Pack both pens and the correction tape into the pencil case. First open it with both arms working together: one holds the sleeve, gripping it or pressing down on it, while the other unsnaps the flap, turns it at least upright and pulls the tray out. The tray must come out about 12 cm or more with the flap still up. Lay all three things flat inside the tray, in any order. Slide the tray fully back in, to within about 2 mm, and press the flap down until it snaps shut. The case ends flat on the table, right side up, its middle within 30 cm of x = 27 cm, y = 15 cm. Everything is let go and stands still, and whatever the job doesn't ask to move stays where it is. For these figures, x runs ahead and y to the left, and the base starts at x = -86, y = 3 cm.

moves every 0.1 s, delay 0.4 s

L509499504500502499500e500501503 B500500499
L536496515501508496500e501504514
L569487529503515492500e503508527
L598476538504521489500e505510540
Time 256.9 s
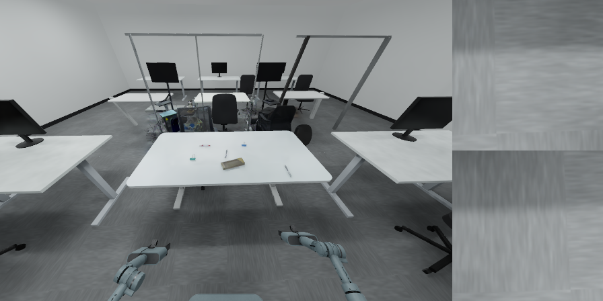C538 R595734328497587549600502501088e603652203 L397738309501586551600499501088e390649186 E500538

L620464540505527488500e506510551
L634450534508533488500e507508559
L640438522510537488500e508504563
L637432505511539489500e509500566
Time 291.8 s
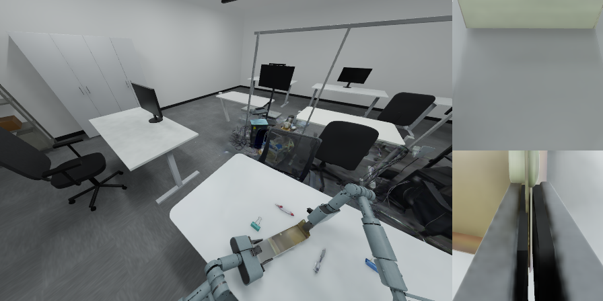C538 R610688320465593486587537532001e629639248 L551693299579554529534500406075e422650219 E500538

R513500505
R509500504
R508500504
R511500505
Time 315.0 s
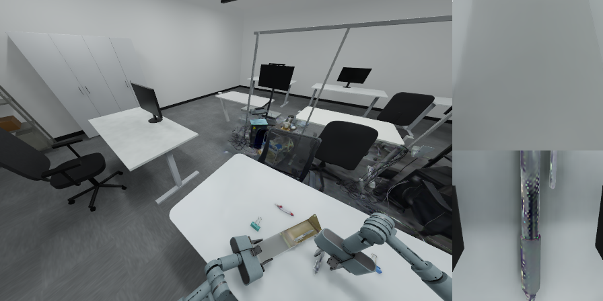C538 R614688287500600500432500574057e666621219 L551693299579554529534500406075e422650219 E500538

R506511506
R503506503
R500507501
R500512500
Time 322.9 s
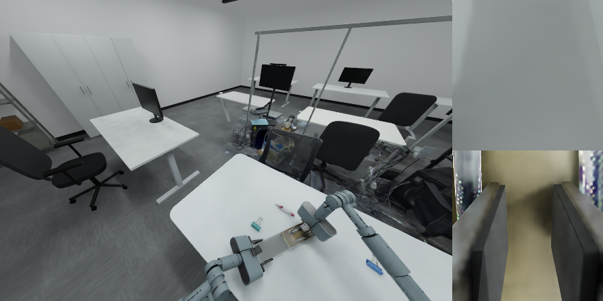C538 R608697318501600501464500593018e644636240 L550694297579554530535500406075e422651216 E500538

R500491500500500500493
R500488500
R500487500
R500486501
R500490500
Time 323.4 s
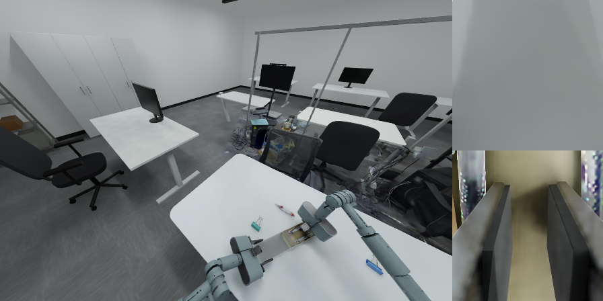C538 R608696317501600500463501593013e644636241 L550694297579554530535500406075e422651216 E500538

R500490501500501500540
R501487500500501500540
R500492501500500500526
R500499501500500500506
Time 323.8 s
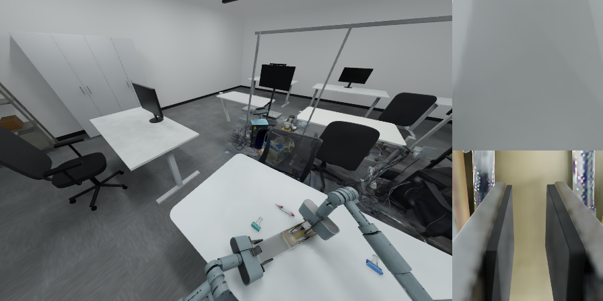C538 R607690317501600500463500593013e644635243 L550694297579554530535500406075e422651216 E500538

R501500500
hold
hold
R499500504501503500500e497501501
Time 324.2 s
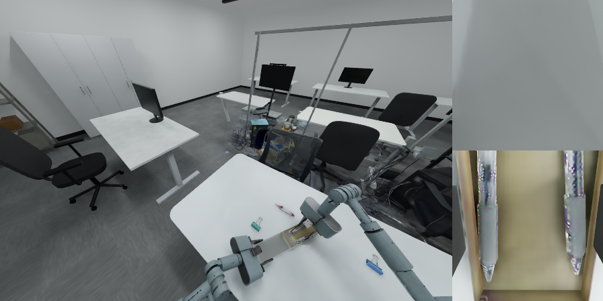C538 R608687318501600500464500593056e644635244 L550694297579554530535500406075e422651216 E500538

R498499517502510500500e488504507
R497498531503519501500e476507515
R493498540504527501500e465509520
R489499543504532502500e457508524
R485501542503534503500e451506526
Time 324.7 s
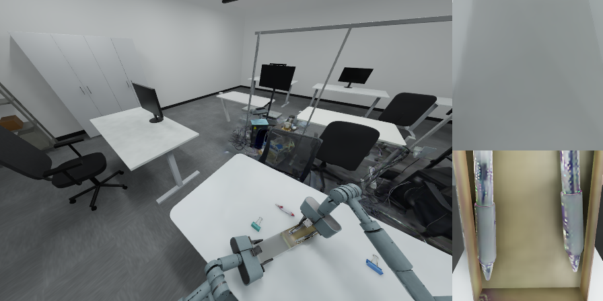C538 R608687320501600501471499596056e641636246 L550694297579554530535500406075e422651216 E500538

R482504536500534502500e448503527
R478506528498532503500e448500525
R476507520497529503500e452497521
R476507513496524502500e458496517
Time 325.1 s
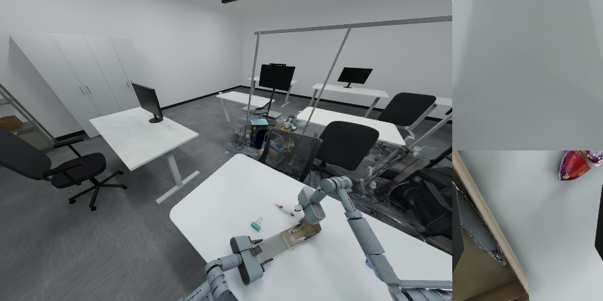C538 R605687339501600506519494598056e624638255 L550694297579554530535500407075e422651216 E500538

R479506507497517501500e468496512
R486503503498509501500e481497506
R494501501499503501500e493499503
hold
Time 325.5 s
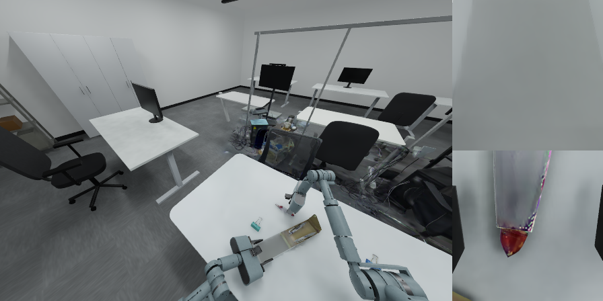C538 R596690348501600501560498580056e606638263 L550694297579554530536500407075e422651216 E500538

hold
hold
hold
R499505502500497500489
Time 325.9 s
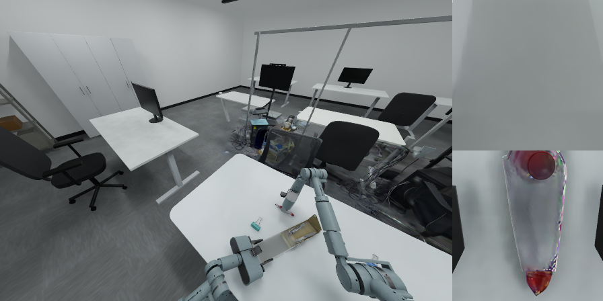C538 R592691349500600500567500575056e599637266 L550694297579554530535500407075e422651216 E500538

R499511505500494500489
R499512505500493500500
R499508503500495500500
R500507501
R500509500
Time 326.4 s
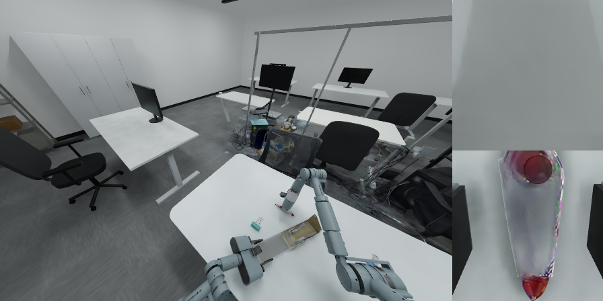C538 R592693350500600500564500577047e599637266 L550694297579554530535500407075e422651216 E500538

R500509500
R500504500500500500479
R500501499500500500479e494500499
R500500500500500500494e494500500
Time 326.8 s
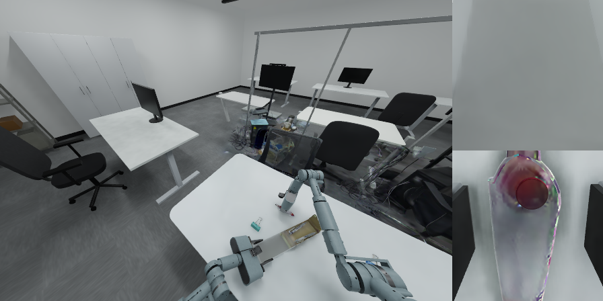C538 R592696352500600500560500580047e599637266 L550694297579554530535500407075e422651216 E500538

hold
hold
hold
R500494500500500500506
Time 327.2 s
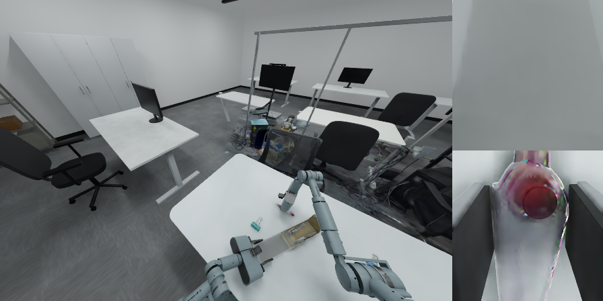C538 R592697352500600500560500580030e598637266 L550694297579554530535500407075e422651216 E500538

R500488500
R500487500
R500486501
R500486501
R500489501
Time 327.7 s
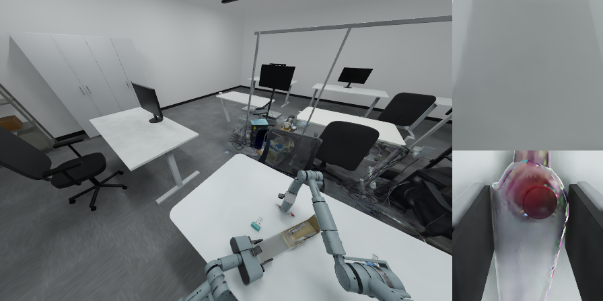C538 R592696351500600499560501580030e598637266 L550694297579554530535500407075e422651216 E500538

R500495501
hold
hold
hold
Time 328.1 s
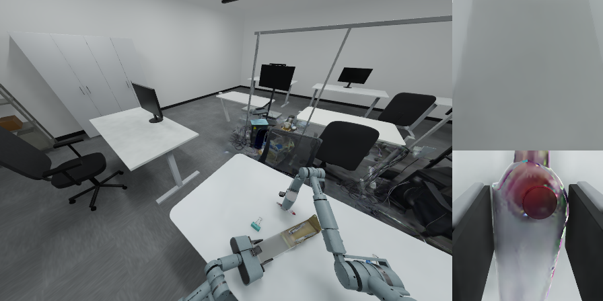C538 R591691351500600499560500580030e598636267 L550694297579554530535500407075e422651216 E500538

R504497499501498500500e505501499
R512490496502491500500e519503494
R520481490504481500500e536504489
R525476481505473500500e550504483
R525475469503467498500e558501478
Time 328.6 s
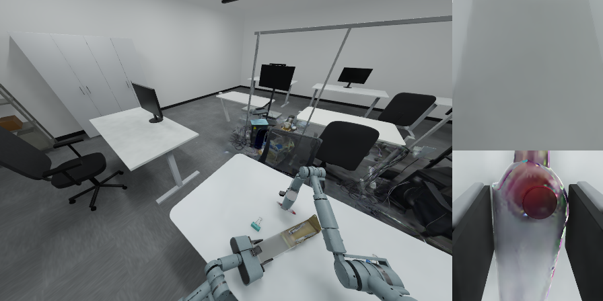C538 R592689351500600501559500581030e602637267 L550694297579554530535500407075e422651216 E500538

R522477456501463497500e560498474
R517482448499462497500e558494472
R514488445497465497500e551491473
R511493452496471497500e540491478
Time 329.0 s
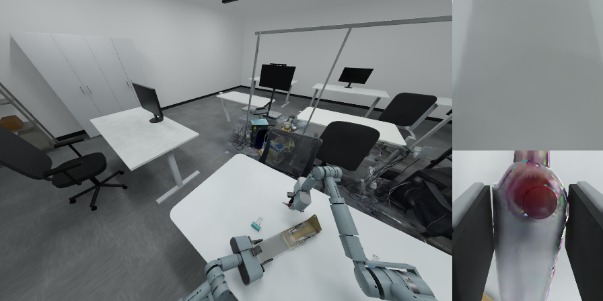C538 R600679343498600506522495597030e618637261 L550694297579554530535500406075e422651216 E500538

R507497469497483498500e524494487
R504499489499495499500e509498494
R501500498
hold
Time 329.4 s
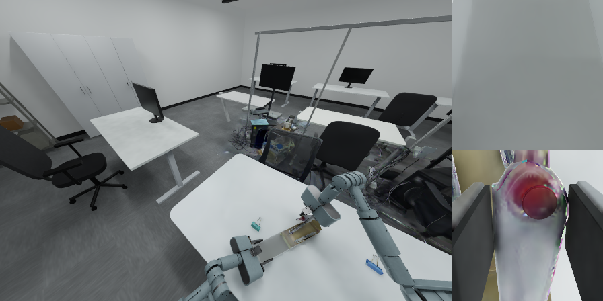C538 R606673320500600501469499595030e638635252 L550694297579554530535500406075e422651216 E500538

hold
hold
R500515501e500503494
R500544501e499508482
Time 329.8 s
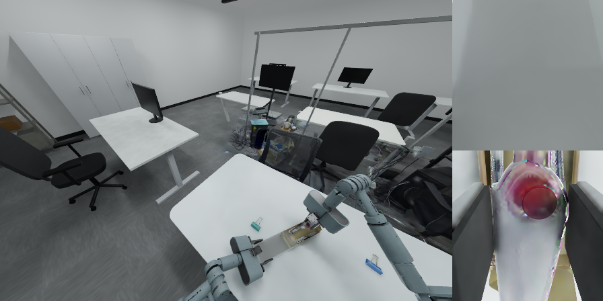C538 R606672318500600500465500594030e642634248 L550694297579554530535500407075e422651216 E500538

R501549498e498509479
R501525495e499504489
R500505497
hold
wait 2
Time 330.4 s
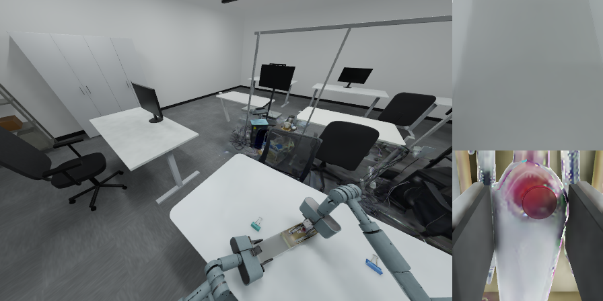C538 R607688317501600500464501593030e642636243 L550694297579554530535500406075e422651216 E500538

R499506501
R499511503
R499510502
R499508500
R500508500
R500508500
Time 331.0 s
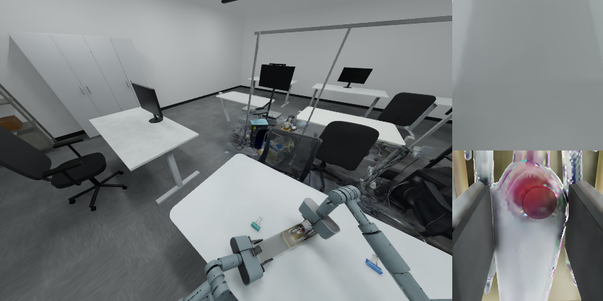C538 R606689318500600501464500593030e642637242 L550694297579554530535500407075e422651216 E500538

R500508499
R500505499500499500514
R500501500500500500507
hold
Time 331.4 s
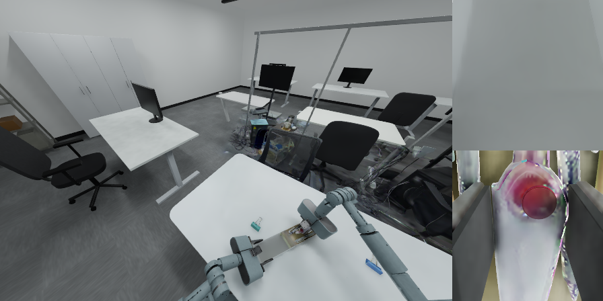C538 R606693319500600501465499593030e641637242 L550694297579554530535500407075e422651216 E500538

hold
hold
hold
hold
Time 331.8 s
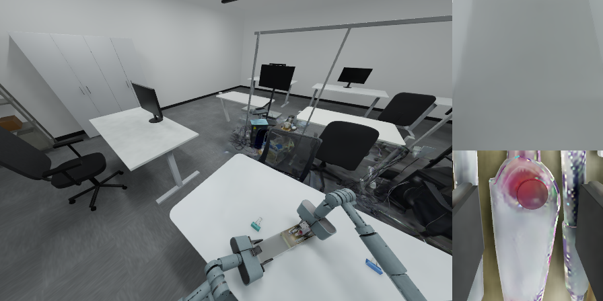C538 R606694319500600501464499593038e641637241 L550694297579554530535500407075e422651216 E500538

R500494500
R500488500
R500486500
R500490501
R500491501500500500493
R500487500500500500493
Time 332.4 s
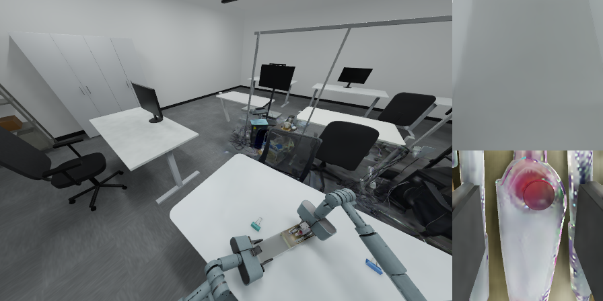C538 R606693318501600500464501593038e641637242 L550694297579554530535500407075e422651216 E500538

R500492501
hold
hold
hold
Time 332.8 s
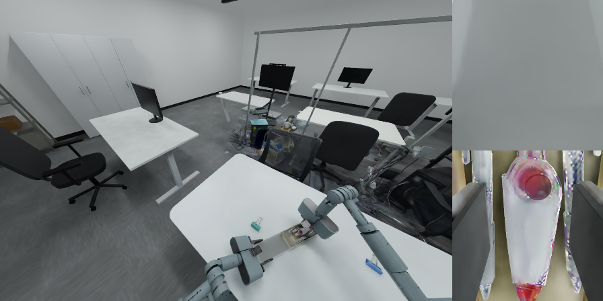C538 R606688318501600499464501593032e641637243 L550694297579554530535500407075e422651216 E500538

R520489509e508493507
R563461528499500499500e525476521
R590438537e536463530
R571445528502501500500e530468521
R530475512e513486507
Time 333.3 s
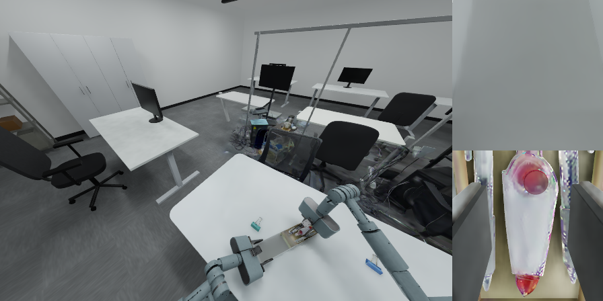C538 R608685319500600500463500593032e644633246 L550694297579554530535500407075e422651216 E500538

R505496502
hold
hold
hold
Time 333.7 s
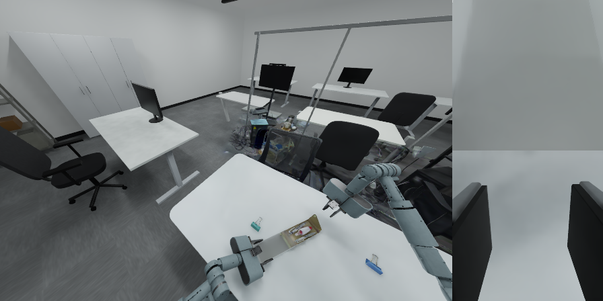C538 R636665331501600501464499593032e653624253 L550694297579554530535500406075e422651216 E500538

R500514501e499503496
R500544502e495511487
R500566498e492516480
R500555494e493513483
R499524495e497506493
R499505497
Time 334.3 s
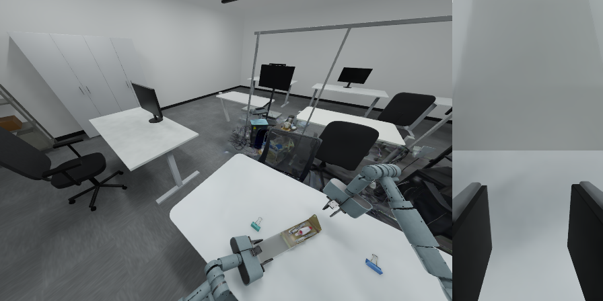C538 R636674332501600502464499593032e653625251 L550694297579554530535500407075e422651216 E500538

hold
hold
hold
R498506499500500500468
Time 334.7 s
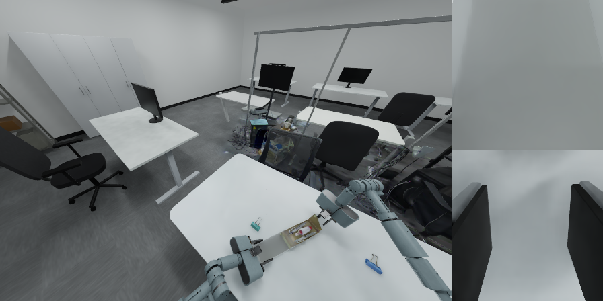C538 R636689329501600499464501593032e651629246 L550694297579554530535500407075e422651216 E500538

R496511498500500500468
R496510498500500500487
R493508497
R489505496
R487505495
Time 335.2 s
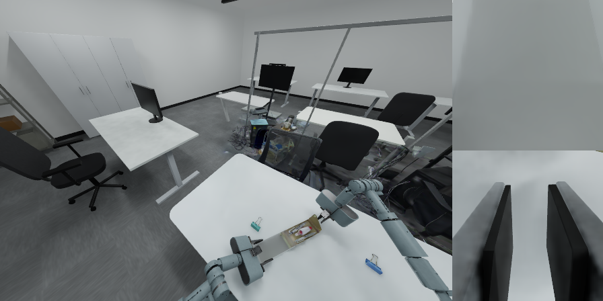C538 R635690330501600501464500593000e651630246 L550694297579554530535500407075e422651216 E500538

R492503496
R492501496
R488500496
R487500495
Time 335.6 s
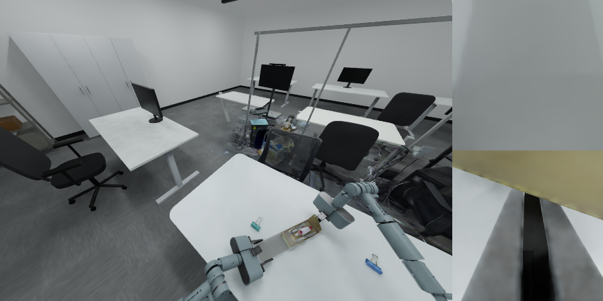C538 R631693329501600500464500593000e649631245 L550694297579554530535500407075e422651216 E500538

R487500495
R487501495
R487501495
R487500495
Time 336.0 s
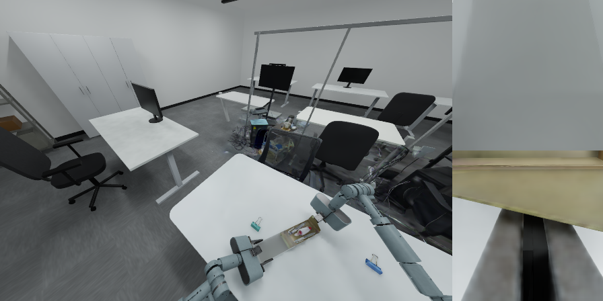C538 R627693327501600501464500593000e648632244 L550694297579554530535500407075e422651216 E500538

R491500496
R491500496
R489500496
R487500495
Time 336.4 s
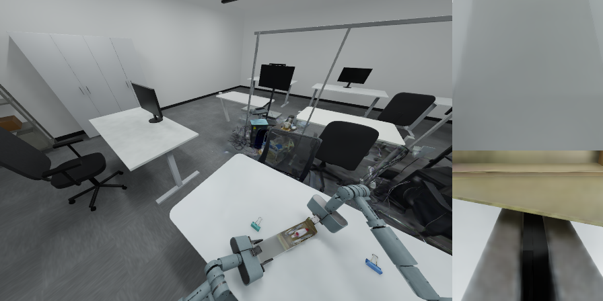C538 R621693325501600501464500593000e646634243 L550694297579554530535500407075e422651216 E500538

R487500495e491506498
R487501495e491506498
R486501495
R487500495
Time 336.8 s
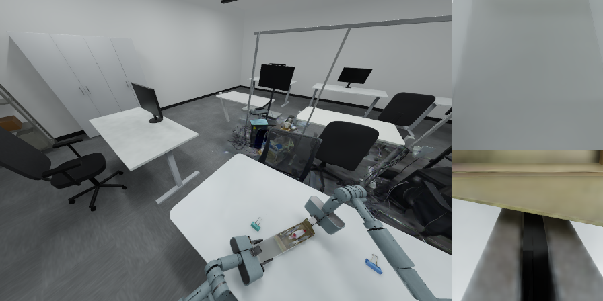C538 R617693323501600501464500593000e644635243 L550694297579554530535500407075e422651216 E500538

R491500496
R491500497
R489500496
R487500495
